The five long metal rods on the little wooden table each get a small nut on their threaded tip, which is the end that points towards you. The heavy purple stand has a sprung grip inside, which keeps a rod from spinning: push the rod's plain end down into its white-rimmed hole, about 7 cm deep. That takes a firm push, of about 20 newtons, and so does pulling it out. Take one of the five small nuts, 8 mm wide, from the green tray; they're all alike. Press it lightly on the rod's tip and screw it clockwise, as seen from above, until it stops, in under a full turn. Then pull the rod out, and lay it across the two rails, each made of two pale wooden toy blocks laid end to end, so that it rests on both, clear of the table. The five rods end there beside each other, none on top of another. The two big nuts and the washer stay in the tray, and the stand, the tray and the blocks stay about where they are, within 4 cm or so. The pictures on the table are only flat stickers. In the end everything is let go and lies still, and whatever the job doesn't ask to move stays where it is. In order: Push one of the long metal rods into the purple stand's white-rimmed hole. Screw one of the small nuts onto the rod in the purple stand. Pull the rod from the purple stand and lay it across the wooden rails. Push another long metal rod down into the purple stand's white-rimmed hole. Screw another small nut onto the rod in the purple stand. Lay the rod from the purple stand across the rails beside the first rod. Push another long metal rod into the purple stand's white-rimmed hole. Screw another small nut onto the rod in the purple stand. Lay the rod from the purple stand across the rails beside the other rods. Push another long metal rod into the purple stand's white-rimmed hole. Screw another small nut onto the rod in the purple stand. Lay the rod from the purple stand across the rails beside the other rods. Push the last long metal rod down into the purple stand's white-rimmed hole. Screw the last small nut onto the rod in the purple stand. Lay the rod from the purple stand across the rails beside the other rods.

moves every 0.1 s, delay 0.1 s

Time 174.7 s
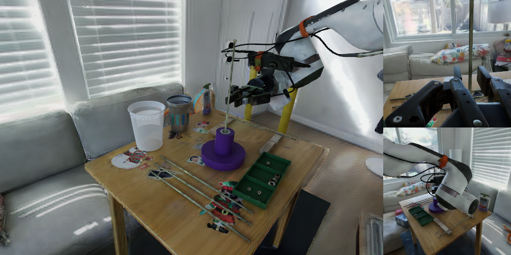C529 R528560393429505430431507572028e620503344

R493497499503496507500
R492498499503496506500
R492499498503497506500
R493498500503497505500
R496497502503497504500
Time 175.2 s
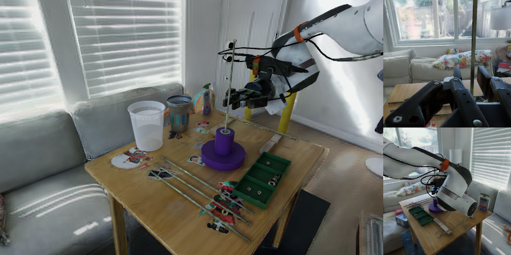C529 R526561390430501429429505570028e617504345

R498495503504498504500
R499495504504498504500
R498494504504498503500
R498494504504498503500
R498495504503498502500
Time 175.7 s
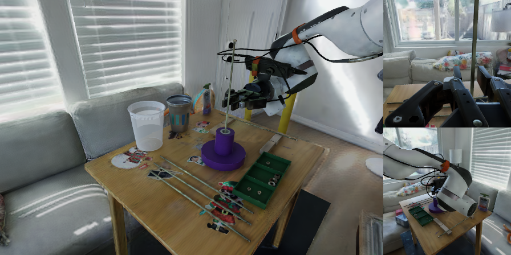C529 R526561390430499428428503570028e616505345

R499498503503499501500
hold
hold
R501502499
R501502498
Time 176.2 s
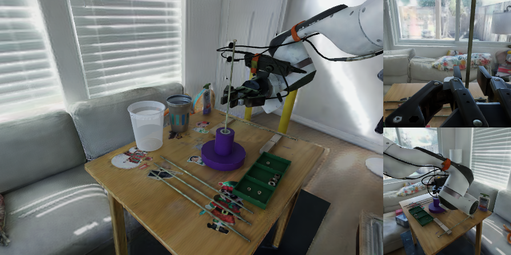C529 R525560391431500428428499569028e616505346

R501501499
hold
hold
hold
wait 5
R500499500500500500472
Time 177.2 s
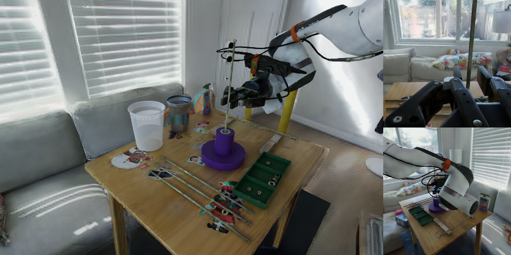C529 R525560391431501427427500569028e615506346

R500499500500500500472
R500499500500500500476
R500499500500500500487
R500499500500500500495
R500499500500500500495
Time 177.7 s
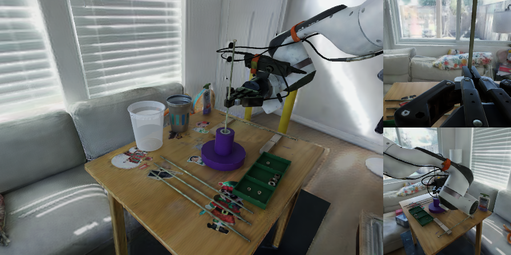C529 R525560391431501427427500569005e616505346

R500492500500500500495
R500485500
R500481500
R500476500
R500473500
R500469500
R500465500497501502495
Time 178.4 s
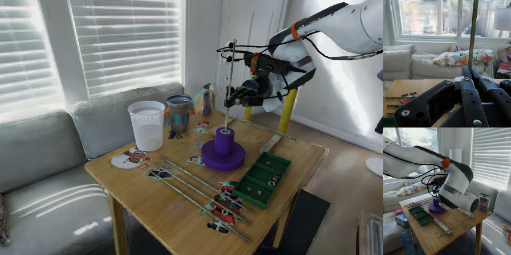C529 R525560391432504427427499568005e616505346

R500461500496501502495
R500458500496501503495
R500456499496501503495
R500454499495501503495
R500454499495501503495
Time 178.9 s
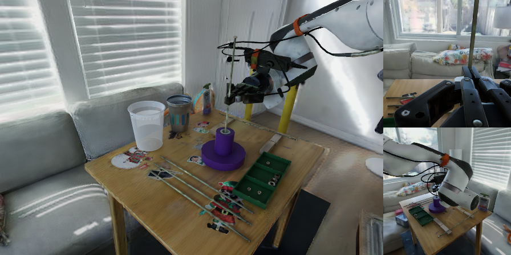C529 R525558391432505427427499568006e618504345

R500452499495500504495
R500450498495500504495
R500447498495500504495
R500443497494500505495
R500435497494501505495
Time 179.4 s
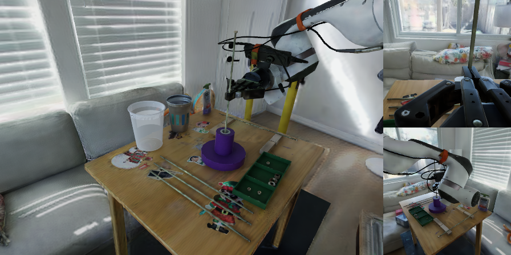C529 R525555392432507427427500568006e620503345

R500430497494501505495
R499437497494501505495
R499445496494500505495
R499463496495501504495
R497482496495501502495
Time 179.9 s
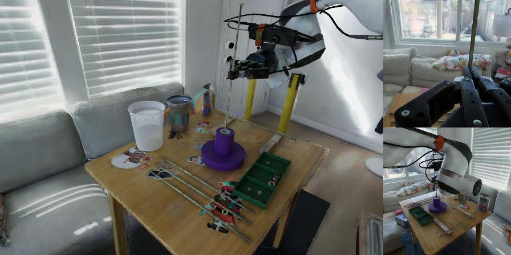C529 R526539392432504427427498568005e626501343

R495493497495501501495
R494498497495501500495
R494498498496501500495
R496500499497501500495
R498500501
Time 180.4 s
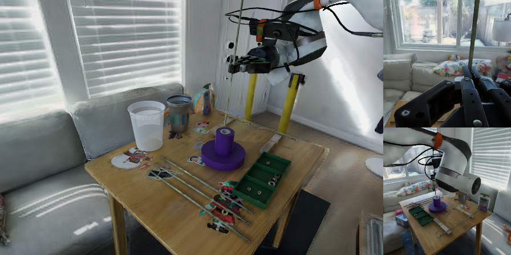C529 R526536391432501427427499568005e628500343

R499501502
R500501502
hold
hold
hold
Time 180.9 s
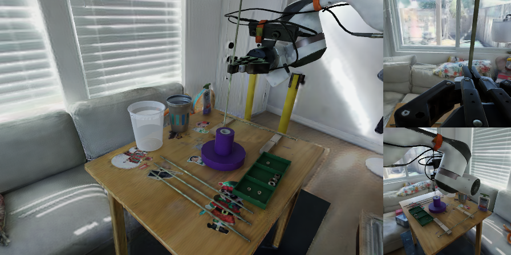C529 R525537391431500428428500569005e627500343

R503499504504497500495
R506499507507495500495
R510499512514491501495
R514501516519486501495
R517506519524483500495
R518512521527481499495
R518519522529481499495
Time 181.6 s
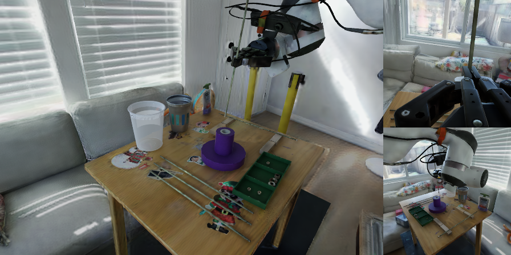C529 R528533395437508423422489562005e623503346

R518523522529480498495
R518527522528480498495
R519529522528479498495
R520532522528479498495
R521533522527479498495
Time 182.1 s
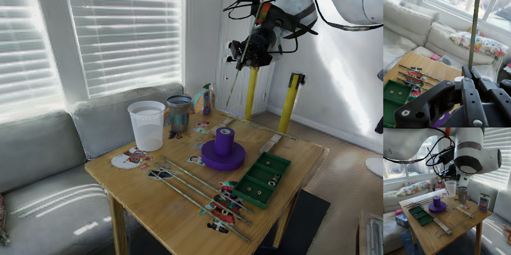C529 R533538402451532419414471541005e614509353

R522533522527479498495
R522533523526479498495
R523532523526479498495
R523532523526479498495
R523533524526479498495
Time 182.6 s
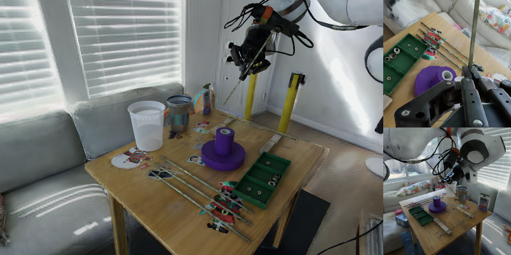C529 R539548409466556425408462513005e610514357

R522533525526480499495
R521534524526480499495
R520534523526480499495
R520534521526480499495
R521534519524480500495
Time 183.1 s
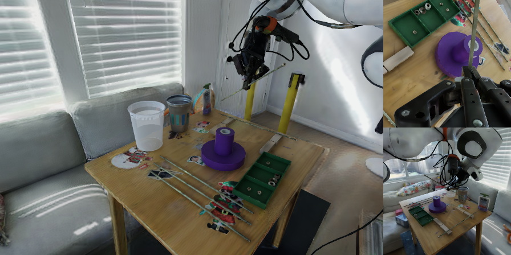C529 R544560419480578441409463482005e607514355

R522534516523480500495
R524534513522480501495
R524535511522480501495
R524536509521480502495
R524537507520480502495
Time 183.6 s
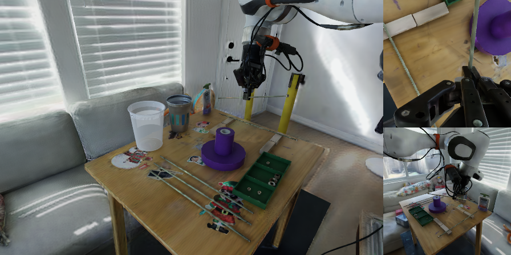C529 R548573428491594466414475455005e607510346

R524539506520479502495
R523539505520479502495
R521539505520478502495
R519537502517479503495
R516534500514481503495
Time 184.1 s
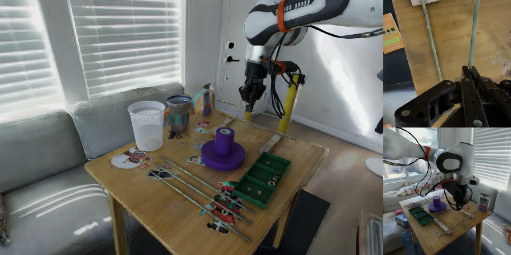C529 R554587435495600493424492435005e616503337

R513528500511483503495
R511520499509485502495
R508515499506488501495
R505511498503490501495
R504508499502492500495
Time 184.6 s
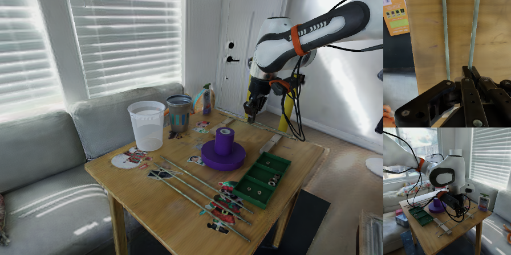C529 R557599436493600505432499427005e625499336

R504507501502492500495
R503506501501493500495
R502507501501493500495
R501507502501493500495
R501505503501494500495
